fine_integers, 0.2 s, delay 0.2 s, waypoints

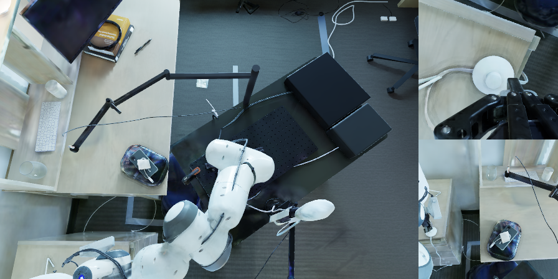R 658 26 40, 3 -2 -100, -96 27 -3, 0. Camera 197 93 1291, -16 -23 -96, -83 56 0
65816,2634,3982,-18910,24957,-469,0

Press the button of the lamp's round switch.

67208,3625,3382,-18709,25340,-146,37
